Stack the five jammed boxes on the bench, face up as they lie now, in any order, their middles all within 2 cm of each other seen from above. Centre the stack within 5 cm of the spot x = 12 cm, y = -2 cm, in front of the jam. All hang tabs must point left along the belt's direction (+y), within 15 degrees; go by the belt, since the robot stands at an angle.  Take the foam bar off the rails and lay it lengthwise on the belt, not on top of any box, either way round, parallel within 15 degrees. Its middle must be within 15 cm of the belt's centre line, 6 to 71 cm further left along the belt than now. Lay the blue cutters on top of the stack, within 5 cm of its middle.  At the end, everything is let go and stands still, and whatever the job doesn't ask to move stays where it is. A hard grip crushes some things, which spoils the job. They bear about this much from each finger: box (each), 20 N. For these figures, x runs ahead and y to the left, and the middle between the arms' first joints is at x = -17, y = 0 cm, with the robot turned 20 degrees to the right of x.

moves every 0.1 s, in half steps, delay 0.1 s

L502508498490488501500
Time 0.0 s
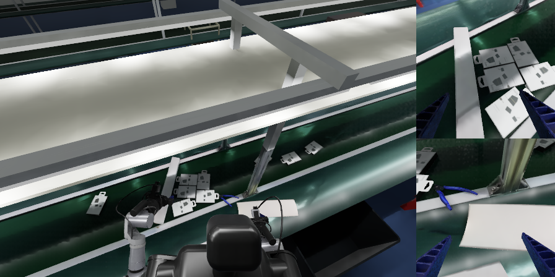C550 R559802348487559580599502515104e573756228 L429772372523558578597496474104e417758262

L506518496480476505500
L518516499478474505500
L518514499478474503500
L518514499478472501500
L516516499478472499500
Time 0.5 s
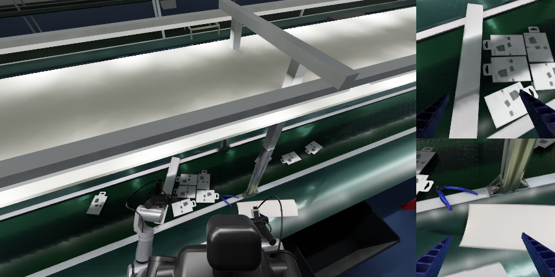C550 R559802348487559580599502515104e573756228 L429777370502574567600496502104e420758272

L516520499478472499500
L514520499478470499500e508486559
L518520499478472495500e506482557
L510520499478472497500
L510522497478470495500
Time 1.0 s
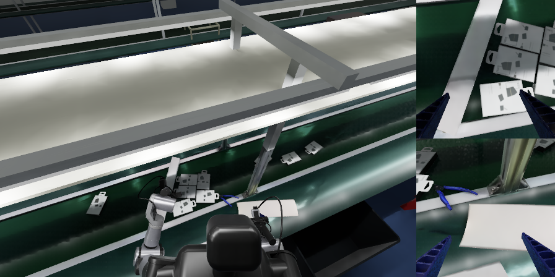C550 R559802348487559580599502515104e573756228 L432783370488586550595496530104e422754286

L514522497480470493500
L504522496480468497500
L508522497480468495500e461440550
L506522496482468495500
L506522496484468493500
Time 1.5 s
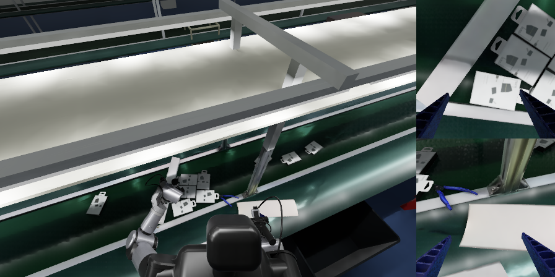C550 R559802348487559580599502515104e573756228 L436788369483593532583496555104e416744297

L508524495485468491500
L506522496487466491500e504478526
L508522497487466491500
L508522499489466491500
L514524495491464489500
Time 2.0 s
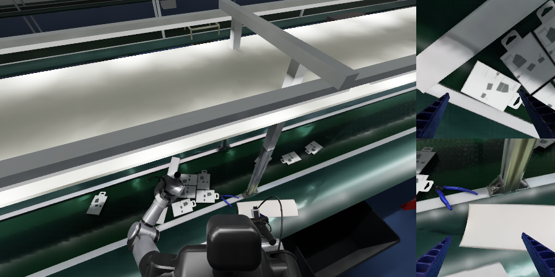C550 R559802348487559580599502515104e573756228 L438794368484598515563498578104e418740304

L512524495491464487500e501488512
L512524497493464488500e495484510
L504524498495464492500
L510526495495464492500
L514526495495464492500
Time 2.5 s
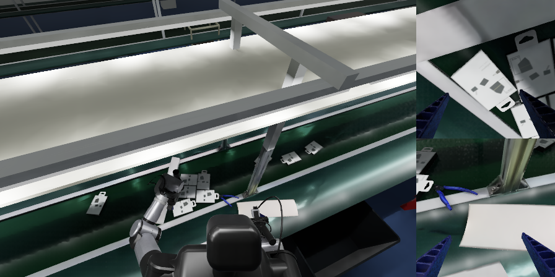C550 R559802348487559580599502515104e573756228 L442800366492600504530499595104e420739306

L514526495497464492500e494496500
L514526497499462492500e488492497
L504524496498462496500
L510524497498464496500
L508518497500480496500
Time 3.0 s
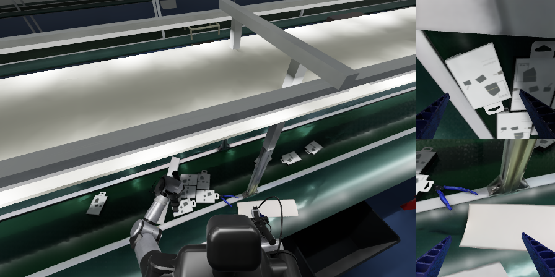C550 R559802348487559580599502515104e573756228 L445807366498600500496500600104e420740306

L508514497500484496500e490496497
L506514498500478498500e488492499
L502514498500480500500
L502508498500488500500
L504508498500490500500
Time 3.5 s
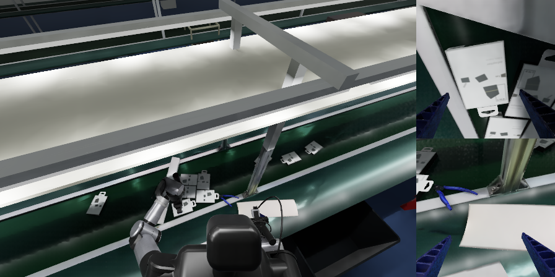C550 R559802348487559580599502515104e573756228 L447810365500600500482500598104e420740305

L506510498500486500500
L508512497500484498500e494494502
L506512498500484498500e492492501
L498506500500492502500
hold
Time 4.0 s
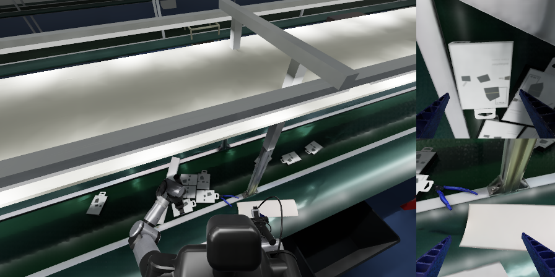C550 R559802348487559580599502515104e573756228 L448812365500600500469500595104e419741304

hold
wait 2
L500520498
L498540494
L499546492
L498540494
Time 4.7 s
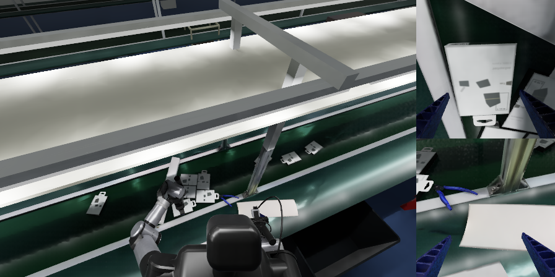C550 R559802348487559580599502515104e573756228 L448818364500600500469500595104e420742304

L500528498
L498518498
L500508500498502500494
L500504498498502500494
L502500500500500500488
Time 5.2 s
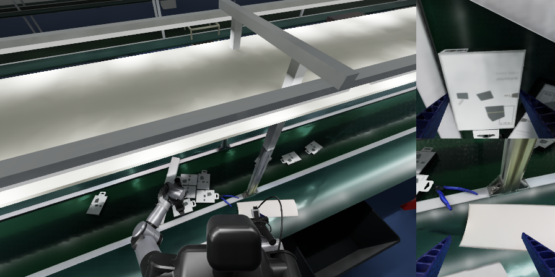C550 R559802348487559580599502515104e573756228 L448822364500600500470500595100e422743304

L500500498500500500488
L500500500500500500488
L500500500500500500490
L500500500500500500492
L500500500500500500494
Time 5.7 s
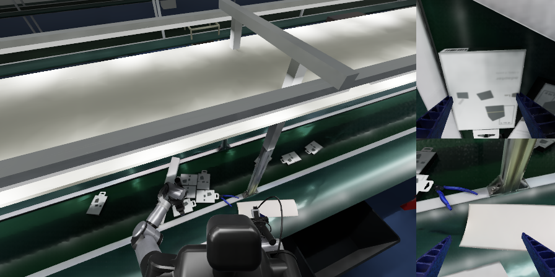C550 R559802348487559580599502515104e573756228 L448822364500600500470500595089e422743304

L500500500500500500494
L500488500500500500504
L500478500
L500460502
L500446504
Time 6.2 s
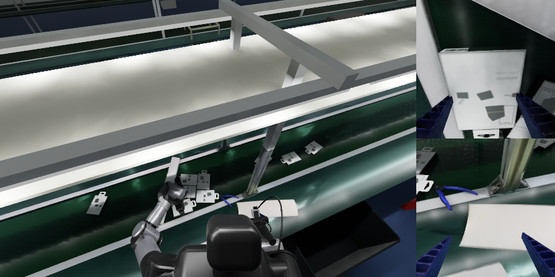C550 R559802348487559580599502515104e573756228 L448819363500600499470501595089e421742304

L500462506
L500486506e490488503
Le492492501
L496498504
hold
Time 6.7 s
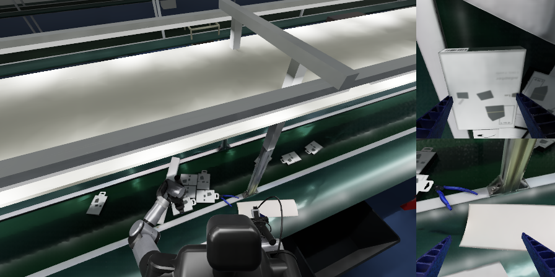C550 R559802348487559580599502515104e573756228 L448814364500600499470501595089e419740305

hold
L506498494502518500500
L515498489500534500500
L519502483500540500500
L517500483500540500500
L519500483500540500500
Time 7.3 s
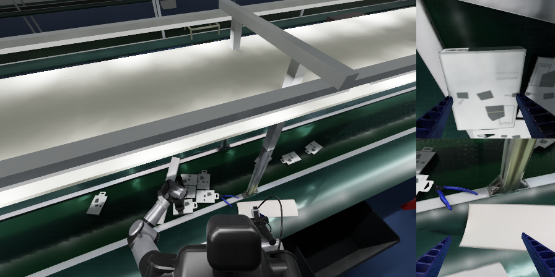C550 R559802348487559580599502515104e573756228 L451813361500600500497500600089e418739305

L519502483500538500500
L519500485500540500500
L517498485500540500500e492484507
L519498485500540500500e492484507
L517500485500540500500
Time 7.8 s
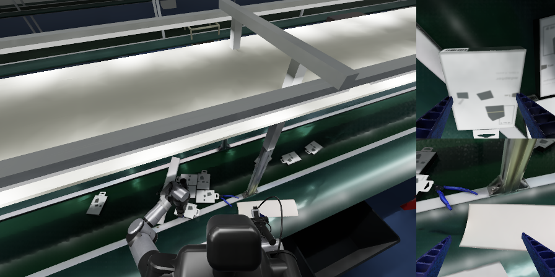C550 R559802348487559580599502515104e573756228 L455814358500600500529500596089e417738305

L521500483500540500500
L517500483500540500500
L519500483500540500500
L519500485500538500500
L521500483500540500500
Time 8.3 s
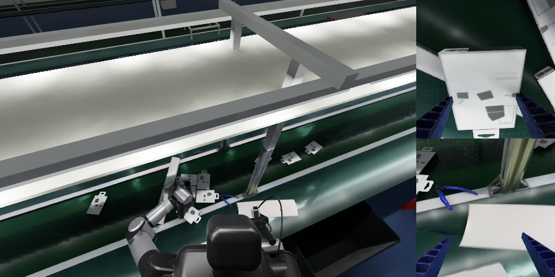C550 R559802348487559580599502515104e573756228 L460814354500600500561500579089e417737306

L521500483500540500500
L521500483500540500500
L521498483500540500500
L521500483500540500500
L521500483500540500500e501488510
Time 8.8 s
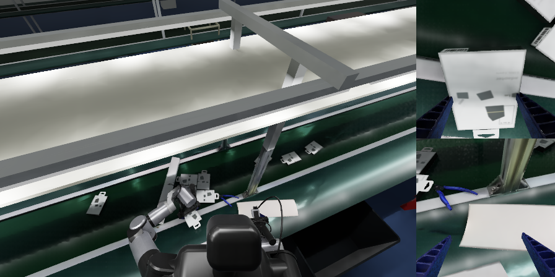C550 R559802348487559580599502515104e573756228 L465814349499600500587501549089e418736308

L521500481500540500500e501488510
L517500483500540500500
L519500483500540500500
L521500483500540500500
L523500481500540500500
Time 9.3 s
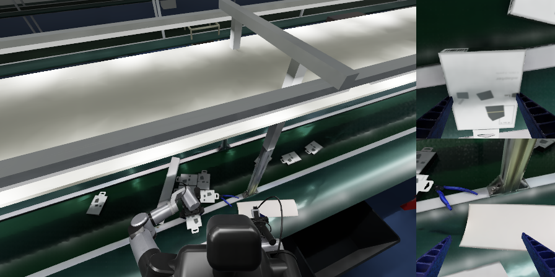C550 R559802348487559580599502515104e573756228 L470814345499600500599501514089e419734310

L523500481500540500500
L523500483500540498500
L521500483500540498500
L521500481498540500500
L523500479498542500500
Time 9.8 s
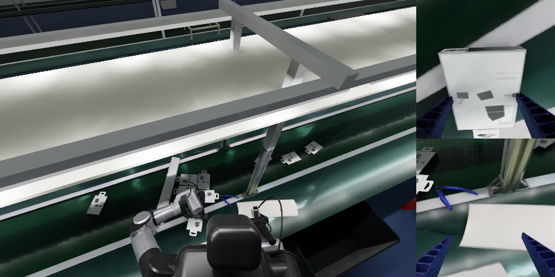C550 R559802348487559580599502515104e573756228 L474814342500600500598500482089e420733311

L521500481500540500500
L521502481500540500500
L523502481500540500500
L521502481500540500500
L521502481500540500500
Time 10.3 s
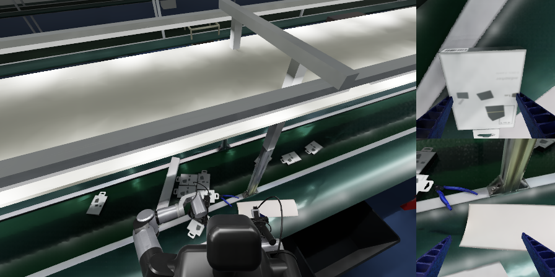C550 R559802348487559580599502515104e573756228 L479814337500600500583500444089e424733313

L521504481500540500500
L523504481500542500500
L521504481500542500500
L521506483500540498500
L519508483500540500500
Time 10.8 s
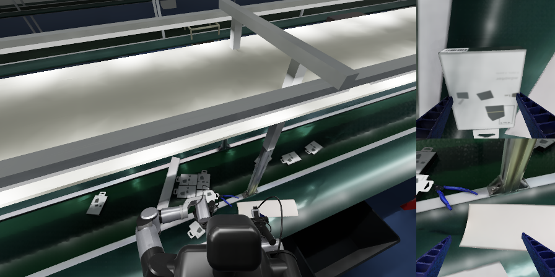C550 R559802348487559580599502515104e573756228 L484815333500600500560500420089e426732315

L515512485500538500500
L513514487500532500500
L509512491500524500500
L506510494498512500500
L502512498
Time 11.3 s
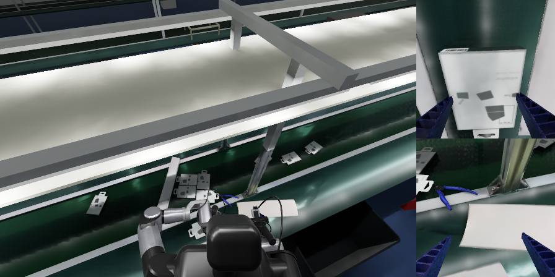C550 R559802348487559580599502515104e573756228 L487818331500600500536500407089e429733316

L500512498
L500514496
L500512496
L502508496
L502504498500500500516
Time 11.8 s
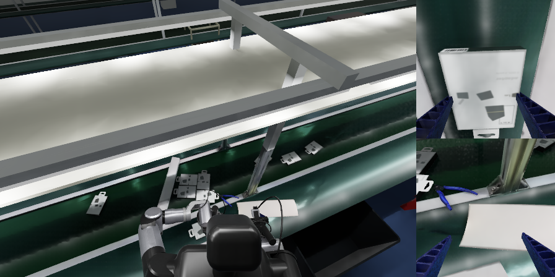C550 R559802348487559580599502515104e573756228 L487820331500600500536500407089e429734315

L500504498500500500516
L500502496500500500510
L500502496
L500502496
hold
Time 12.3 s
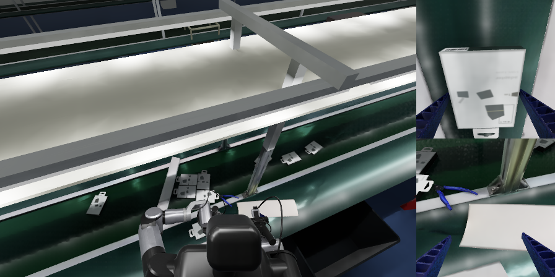C550 R559802348487559580599502515104e573756228 L487820330500600500536500407103e428733315

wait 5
L500478502
L500458504500500498500
L488458535505502490494
L478472559507502484494
L481486543505498490488
L481494541505498490488
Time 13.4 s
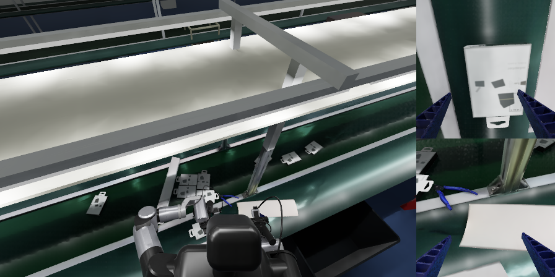C550 R559802348487559580599502515104e573756228 L485813337507600503534500406096e423729315

L476498557505500486488
L468498570507498484488
L472498568507498484488
L468500570505498484488
L468500570505498484488e483506485
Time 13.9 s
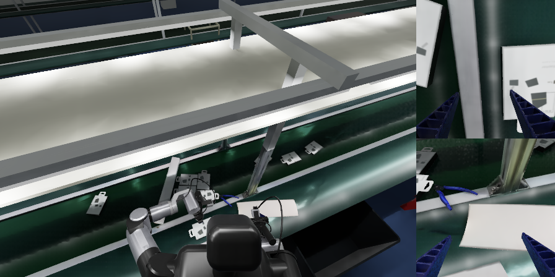C550 R559802348487559580599502515104e573756228 L480813351520598507533500406074e416727312

L466502570507498484488e487510485
L472502562505498484488
L472500556505496488488
L482498535502496494488
L486500527502498496488
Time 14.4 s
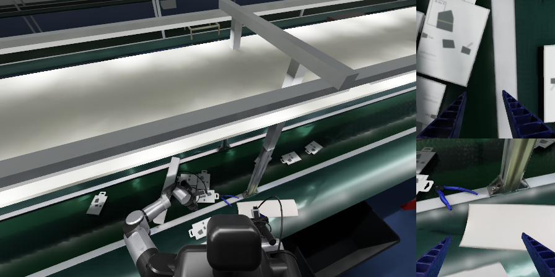C550 R559802348487559580599502515104e573756228 L474813366533594511534500406049e414728310

L488500529502500494488
L488498531502500492488
L491498519502500496488
L493500516502498498488
L495500516502500496488
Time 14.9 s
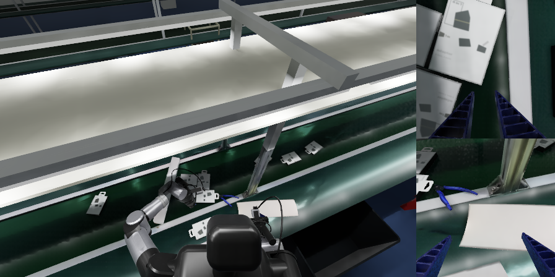C550 R559802348487559580599502515104e573756228 L472813371536592513533500406027e414728310

L493498516502500496488
L493498510500498498488
L495500510500500498490
L495500512500500496492
L495498516502498496494
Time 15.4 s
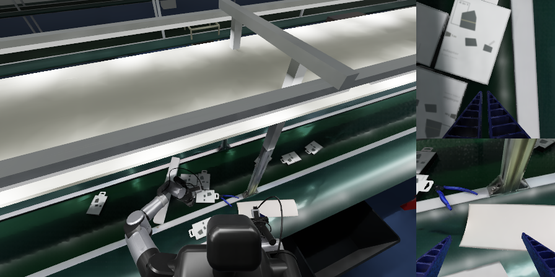C550 R559802348487559580599502515104e573756228 L470814373539591513533500405007e415729310

L495498514502500498495
L498498506
L500498504
L500496504
L500498502500498500504
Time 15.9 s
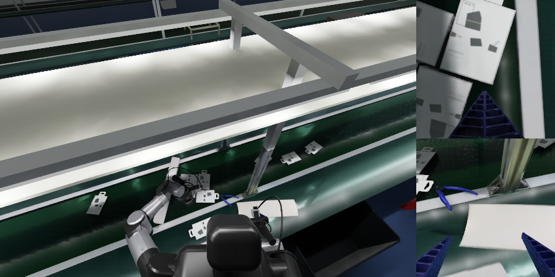C550 R559802348487559580599502515104e573756228 L470814375540591514533500405000e416729311

hold
hold
hold
L498516502
L496536502500502500500
L498544498
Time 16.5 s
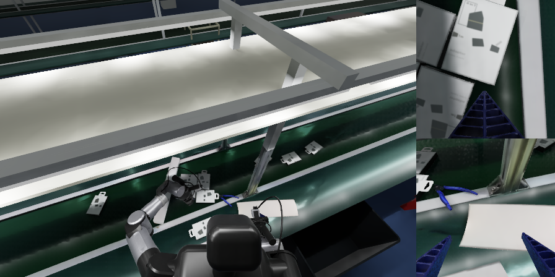C550 R559802348487559580599502515104e573756228 L470815376540591514533501405000e416729311

L498542496
L511530491
L523520485
L531510482
L535504480
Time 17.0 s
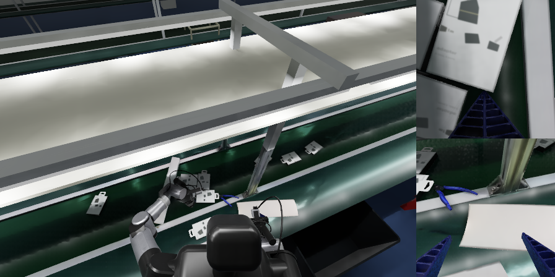C550 R559802348487559580599502515104e573756228 L472822375540591514533500406000e419733311

L531502480
L529502482
L525504486
L525504486
L513492491
